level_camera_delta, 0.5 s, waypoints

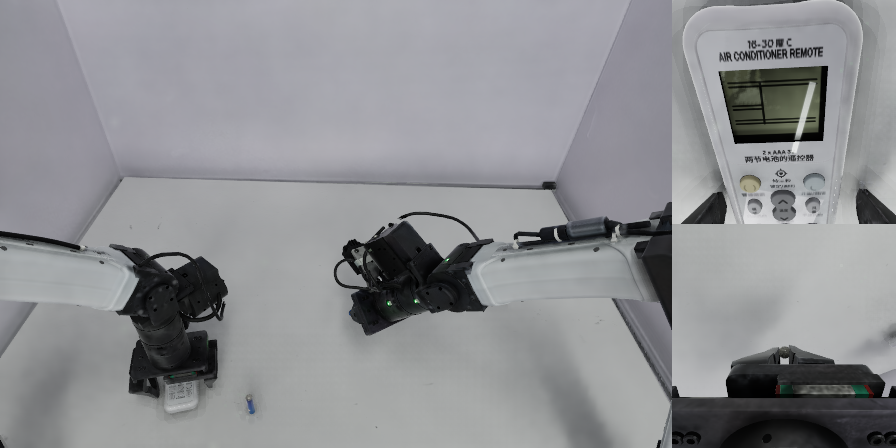R 49 596 462, -45 80 39, -81 -18 -56, 9. L -231 654 362, -1 100 -1, 98 1 19, 76. Camera 671, 1 66 76, 100 -2 0

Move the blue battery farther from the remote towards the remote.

R473460482471531504493 L500500500500500500501
